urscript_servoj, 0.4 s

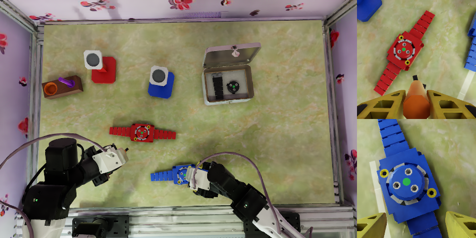R joints 47 80 35 -12 -17 -22, 180 -41 54, 13 57 -81, 97 -25 -3, 54. L joints -3 71 58 -56 28 56, 264 208 170, 29 -48 -83, -90 -44 -5, 18. Camera 307 20 862, 9 0 -100, -2 -100 0
servoj([0.8135, 1.3948, 0.6061, -0.2157, -0.3004, -0.3911]) # right
rq_move(107) # right
servoj([-0.0571, 1.2464, 1.0164, -0.9717, 0.4871, 0.9796]) # left
rq_move(206) # left

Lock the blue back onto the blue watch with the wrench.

servoj([0.6442, 1.3402, 0.4764, -0.0552, -0.5958, -0.6628]) # right
rq_move(106) # right
servoj([-0.3433, 1.1884, 0.9731, -0.8657, 0.3632, 0.7005]) # left
rq_move(246) # left
